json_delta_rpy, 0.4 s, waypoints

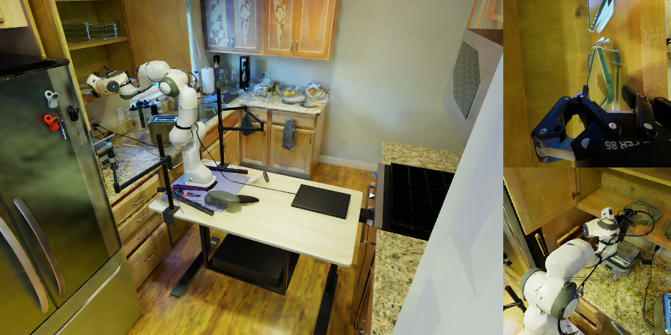R 695 37 557, 93 -32 -18, -16 8 -98, 55. Camera -1023 1468 1090, 32 -80 -50, -93 -38 0

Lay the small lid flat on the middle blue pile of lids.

{"arm": {"position": {"x": 9.6, "y": -1.3, "z": 10.9}, "rotation": {"roll": 0.0, "pitch": 3.0, "yaw": 2.0}, "grip": 0.72}}
